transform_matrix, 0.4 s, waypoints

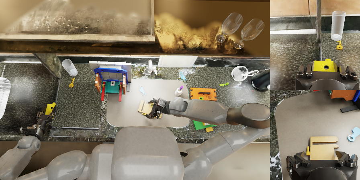R 337 -98 22, 14 48 -87, 96 -28 0, 89. L 334 517 73, 88 -3 -48, -3 -100 1, 55. Camera 50 -5 1217, 33 -1 -94, 1 -100 1
right matrix: 0.245 0.959 0.141 0.337 0.830 -0.282 0.481 -0.098 0.501 -0.001 -0.865 0.022; gripper: 0.089
left matrix: 0.479 -0.030 0.877 0.334 -0.008 -1.000 -0.029 0.517 0.878 0.007 -0.479 0.073; gripper: 0.055

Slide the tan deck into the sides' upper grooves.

right matrix: 0.243 0.960 0.139 0.340 0.831 -0.280 0.480 -0.094 0.500 -0.001 -0.866 0.011
left matrix: 0.487 -0.030 0.873 0.333 -0.015 -1.000 -0.026 0.518 0.873 -0.001 -0.488 0.073; gripper: 0.042
